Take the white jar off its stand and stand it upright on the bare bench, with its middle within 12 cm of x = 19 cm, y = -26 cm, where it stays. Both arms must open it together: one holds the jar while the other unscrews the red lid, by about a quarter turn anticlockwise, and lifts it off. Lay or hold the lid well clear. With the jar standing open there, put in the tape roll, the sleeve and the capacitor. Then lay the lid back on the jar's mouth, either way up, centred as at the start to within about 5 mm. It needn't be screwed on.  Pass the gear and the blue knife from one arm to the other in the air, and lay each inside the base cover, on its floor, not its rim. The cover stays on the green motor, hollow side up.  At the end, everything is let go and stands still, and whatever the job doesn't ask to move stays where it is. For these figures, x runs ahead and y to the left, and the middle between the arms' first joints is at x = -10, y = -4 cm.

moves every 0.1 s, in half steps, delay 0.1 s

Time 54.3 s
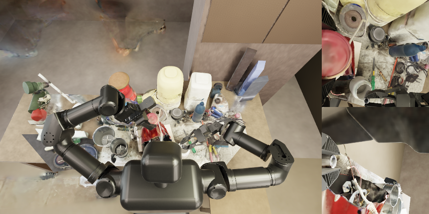C561 R534764322419546465460499592024e634705282 L492728349548585521540501408077e394682313

R502532498
R502532500
R500532500
R500530500
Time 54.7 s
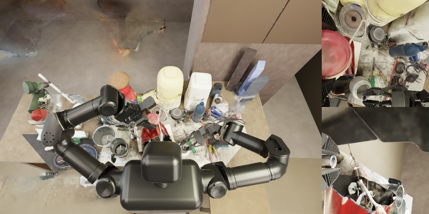C561 R534770322419546465460500592024e633702287 L492728349548585521540501408077e394682313

R502530498
R502532498
R500532498
R500530500
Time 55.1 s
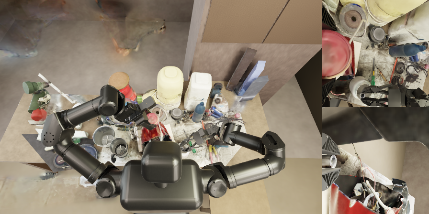C561 R534776322419546465460500592024e631701292 L492728349548585521540501408077e394682313

R500518500500500498514
R500506500500500498506
hold
hold
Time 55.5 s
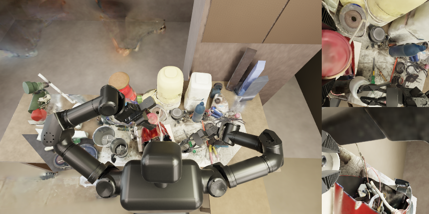C561 R535779322419547465460500592030e630702295 L492728349548585521540501408077e394682313

hold
hold
R500488500
R500476500
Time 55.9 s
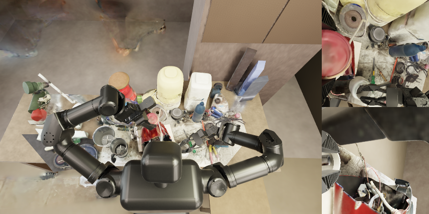C561 R535779322419547464460500592029e631701294 L492728349548585521540501408077e394682313

R500470500
R500470498
R500474500
R498474500500500502531
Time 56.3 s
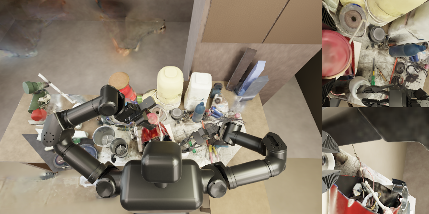C561 R535774322419547464460500592029e632701290 L492728349548585521540501408077e394682313

R500472500500500502531
R500470500500500500523
R498470500500500500508
R498470500
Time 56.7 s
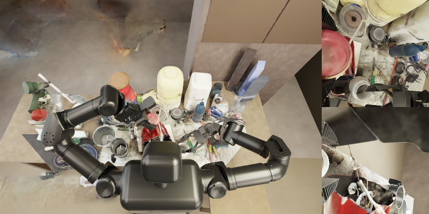C561 R535768322420547464459501591059e633702285 L492728349548585521540501408077e394682313

R500478500
R500490500
hold
hold
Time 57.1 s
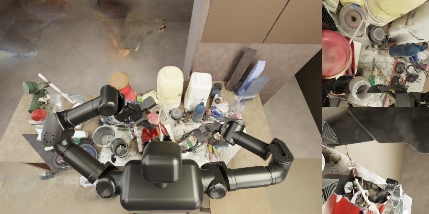C561 R535764322420547464459500591059e634704283 L492728349548585521540501408077e394682313

hold
R508518504502502494500e500500498
R539562520507502472500e496482510
R586608544513504445500e489456527
R640632573522506425500e482434535
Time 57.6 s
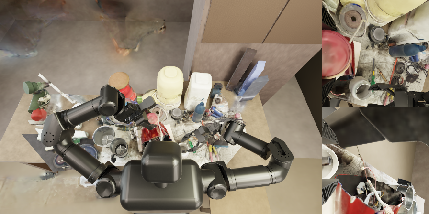C561 R541774324427560467460503592059e633701284 L492728349548585521540501408077e394682313

R689622595530506412500e476426535
R720586612534506412500e471422531
R718540614536506420500e469428525
R687504597531504434500e473440517
